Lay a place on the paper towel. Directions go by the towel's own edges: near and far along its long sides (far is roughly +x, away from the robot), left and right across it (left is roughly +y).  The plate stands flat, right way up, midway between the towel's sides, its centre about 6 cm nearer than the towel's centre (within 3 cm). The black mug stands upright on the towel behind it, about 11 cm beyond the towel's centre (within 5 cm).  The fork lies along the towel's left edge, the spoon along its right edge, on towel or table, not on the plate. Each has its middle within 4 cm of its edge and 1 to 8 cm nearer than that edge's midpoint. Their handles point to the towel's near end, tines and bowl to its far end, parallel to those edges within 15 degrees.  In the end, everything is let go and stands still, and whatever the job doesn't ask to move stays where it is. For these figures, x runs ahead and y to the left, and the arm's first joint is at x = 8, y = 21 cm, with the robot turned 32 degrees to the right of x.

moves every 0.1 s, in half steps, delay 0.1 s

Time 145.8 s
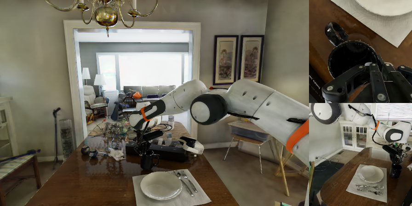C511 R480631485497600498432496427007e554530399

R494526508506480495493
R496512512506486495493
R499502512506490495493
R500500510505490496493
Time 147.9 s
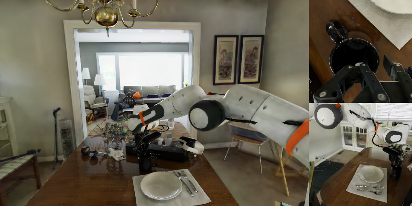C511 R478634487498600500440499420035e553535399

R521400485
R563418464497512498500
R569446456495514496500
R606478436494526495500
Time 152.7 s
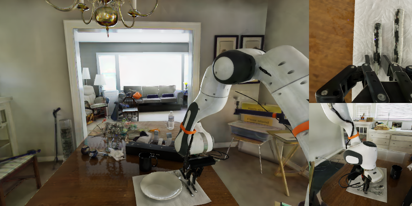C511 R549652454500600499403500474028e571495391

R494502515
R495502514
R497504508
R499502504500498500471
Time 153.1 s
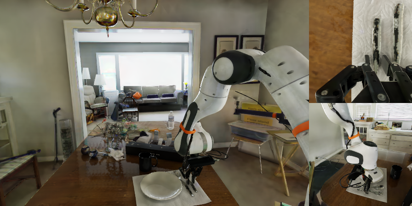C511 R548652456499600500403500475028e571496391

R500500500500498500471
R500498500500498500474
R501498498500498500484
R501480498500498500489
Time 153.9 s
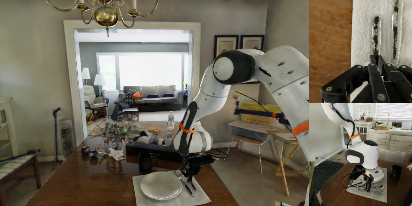C511 R547649458498600502404499474011e571495390

R498420434497446498490
R498446414496428495490
R500468401496420495490
R498482397496416495490
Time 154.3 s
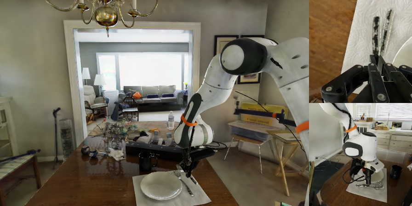C511 R544640453497600501413498451011e574488385

R497484402498414496490
R498484407501414498490
R500482411501414498490
R500482411503412500490
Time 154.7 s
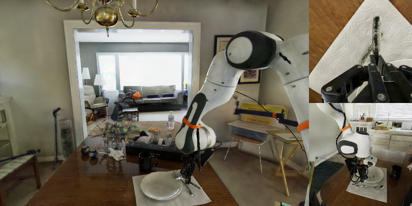C511 R542641440498600499441498419011e576485381

R499480413503412500490
R499482413503412500490
R500482416503414500490
R502494422504418498490
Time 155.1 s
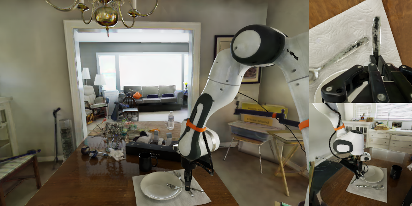C511 R539641429498600498482498402011e578483379

R503504431504424498490
R509528447504448498490
R511550461501468498490
R510556475501484498490
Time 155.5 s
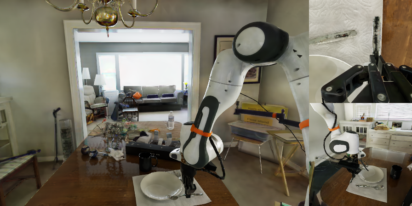C511 R538643421499600499515499401011e577483379

R509558484501490498490
R506540492501494498490
R503522500
R500506503
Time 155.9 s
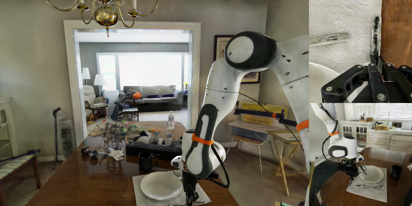C511 R539651418498600498519498402011e575487383

R501498506504496498490
R503496502504496498490
R504496501504496498490
R504496498
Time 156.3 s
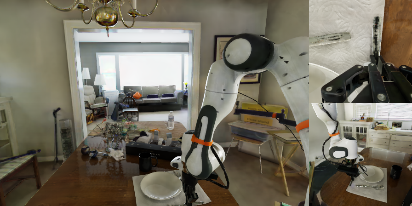C511 R539652419499600498520499402011e574488384

R502496497
R501496496
R501496496
R502496497
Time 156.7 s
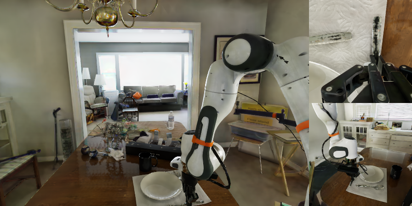C511 R539652419499600499521499402011e573488383

R502496497
R504496498
R502496497
R502496497
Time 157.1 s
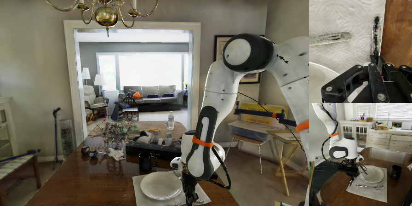C511 R539652419499600499520500402011e573488383

R501496498
hold
hold
hold
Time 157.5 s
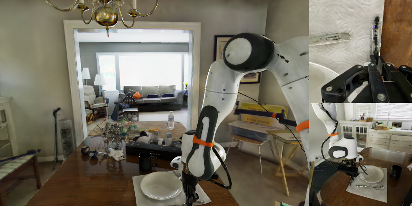C511 R539651419499600500520500402011e573487383

hold
hold
hold
R500500500498500499514
R500500500498500499507
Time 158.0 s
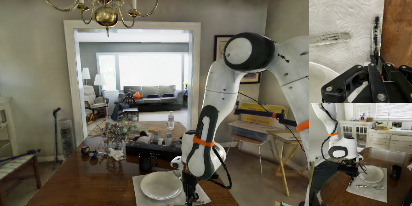C511 R539651419499600500520500402011e573487382

R500500500498500499514
R500502500498500499506
R500478500498500499506
R500454500
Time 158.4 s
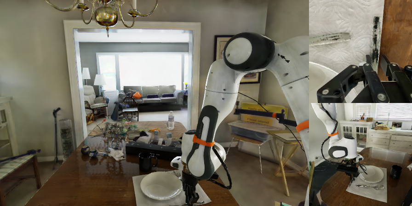C511 R539651419499600500520500402025e574487382

R501430508498504499500
R505412516498510499500
R511422523500532500500
R512440524499554502500
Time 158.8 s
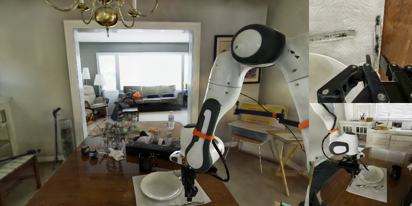C511 R539643421500600500518500402025e577482378

R512462524497570500500
R512478524496576499500
R511488533496580499500
R505492538497580500500
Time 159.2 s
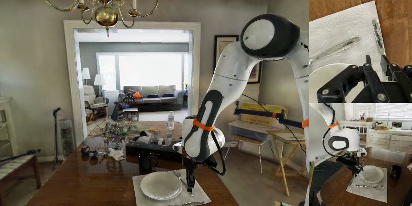C511 R541636425499600501485501401025e581478374

R500494544497580500500
R499496546497580500500
R498496548497580500500
R498500548496580502500
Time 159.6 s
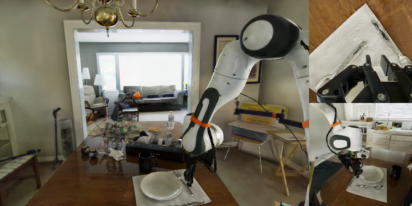C511 R542634431499600502448501415025e581478374

R498504548494582501500
R496508546494582501500
R494520545496578499500
R494530542496574499500
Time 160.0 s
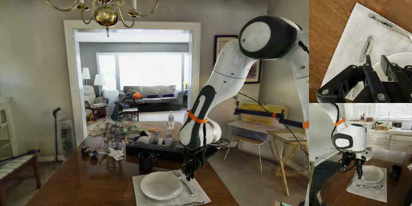C511 R543632438499600502418500443025e580479374

R494552532496552499500
R494570525496530499500
R494562518496516499500
R493548517498508499500
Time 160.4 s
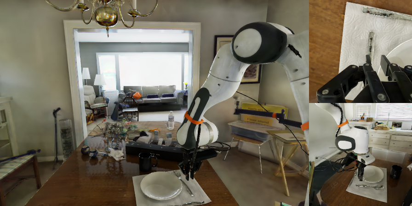C511 R543637441499600500406500465025e577482377

R488532516
R488522516
R488518513
R489516512
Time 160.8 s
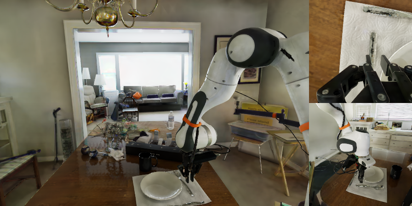C511 R543639442500600500406500466025e575484379

R491516509
R494514505
R498510503
R499504502
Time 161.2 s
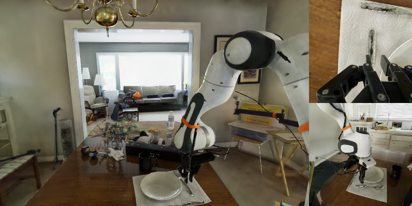C511 R542640443500600500405500467025e574485380

hold
R502496501
R503494500
R503496500
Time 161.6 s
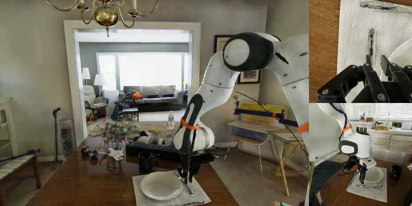C511 R542641443500600501405500467025e573486380

R504496498
R504496498
R504496498
R502496497
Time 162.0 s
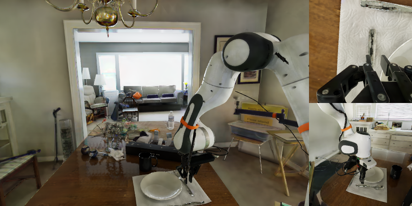C511 R542641443500600501406500467025e573486380

R502496497
R501496496
R500516500
R500536503500498500500
R500552510
R498568516
R491566533
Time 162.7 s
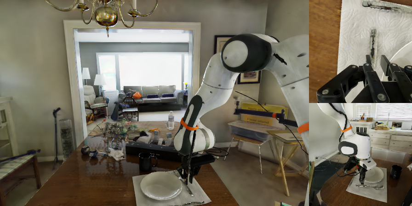C511 R543643443500600501406500466025e572487382

R484556550
R481542560
R479532564
R483528544
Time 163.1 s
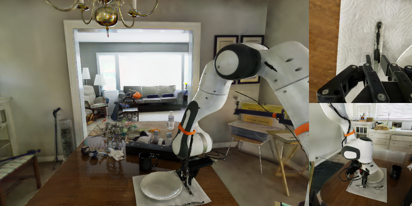C511 R542649449500600502406501466025e569492386

R488526526
R491524509
R493522503494500501500
R494522501494500501500
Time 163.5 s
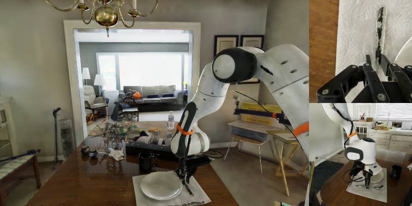C511 R541650453499600503406500466025e569494388

R497520500494500501500
R497520500
R497518500
R496510502496500499475
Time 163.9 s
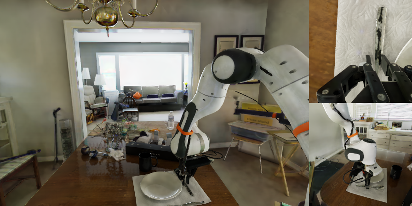C511 R540651453499600502406500466025e569495389

R496502502498500499475
R497498500500500500477
R500498497500500500487
R500482497500500500487
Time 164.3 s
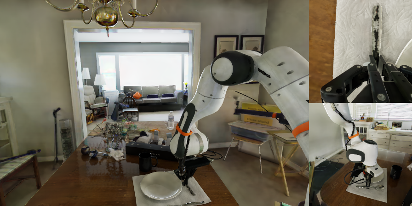C511 R540652453499600500406499466012e569496390

R500464497500500500488
R496432505
R493402510500498500490
R489404522501472498490
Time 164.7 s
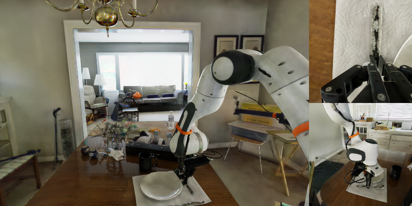C511 R539650454499600500406499466012e570495389

R486416529501448498490
R483444537502430497490
R481468546502422497490
R477484555502418497490
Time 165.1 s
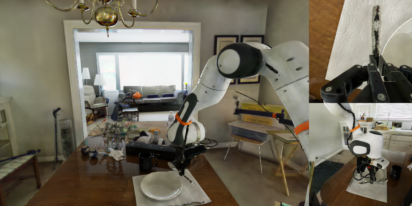C511 R536640459498600500417498445012e572492387

R473494562501416498490
R469500566501416498490
R468504568502414497490
R467504570502414497490
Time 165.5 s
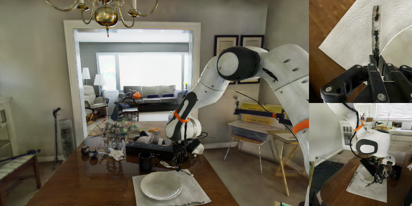C511 R532638466498600499447498415012e574495392

R464504570502414497490
R464504570502414497490
R464504570504416498490
R467516565504420498490
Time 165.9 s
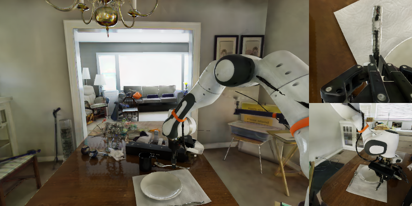C511 R528639475498600498487498401012e575501398

R469526559504426498490
R477550545502450497490
R483568534502470497490
R488568523502484497490
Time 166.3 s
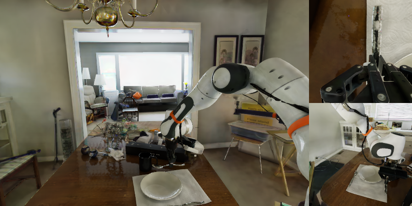C511 R525643483498600498519498402012e576508403

R490558517505490496490
R490534517507494497490
R489514515507496497490
R489500515508496499490
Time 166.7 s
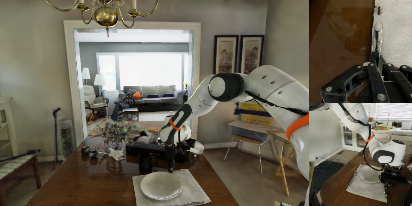C511 R524652483499600496523496403012e574515406

R491496513508496499490
R492498511507496497490
R492498511507496497490
R491498509506498499490
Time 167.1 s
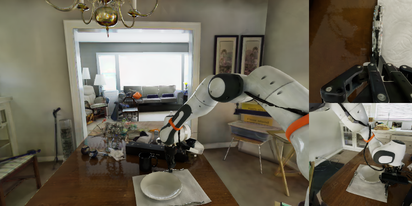C511 R524652484499600497524497403012e574515406

R493498507
R496500502
hold
hold
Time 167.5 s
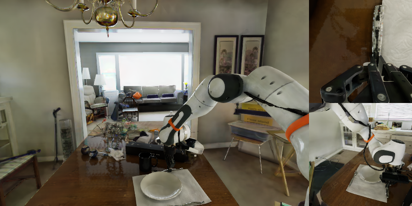C511 R523652485499600499525499403012e574516406

hold
hold
hold
hold
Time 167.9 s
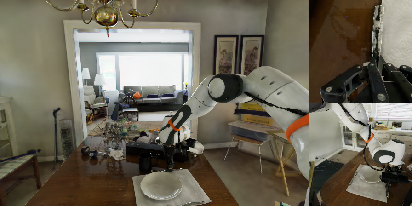C511 R523652485499600499524499403012e574516406

R503500500501500498514
R502498501501500498506
R502500501500500500513
R501500498500498500505
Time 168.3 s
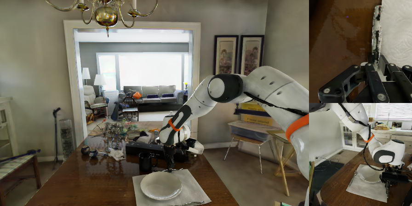C511 R523652485500600499524499403019e574516406

R501474498500500500506
R501450498
R508424489496504502500
R516408477490510503500
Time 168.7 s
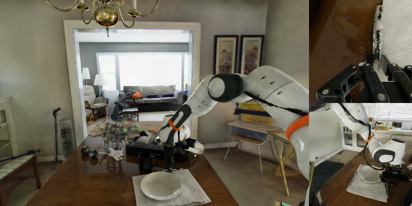C511 R522650486499600500524500403025e574514406

R527418460474530508500
R532434446459546515500
R534454440449558522500
R532470439445562524500
